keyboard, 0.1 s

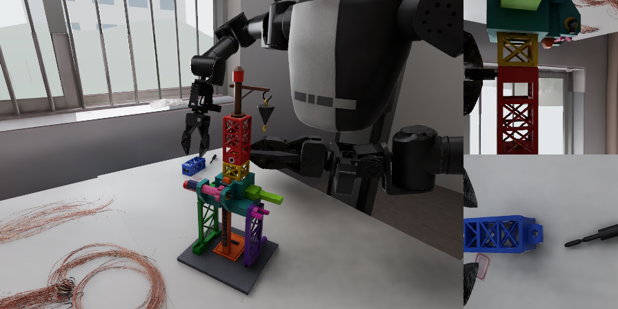R -148 408 1002, -13 97 -22, 86 0 -51, 60. L 44 228 583, -98 0 20, 0 -100 1, 13. Camera 479, 0 38 93, 100 -1 0

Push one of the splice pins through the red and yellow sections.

L> a1 s2 x13
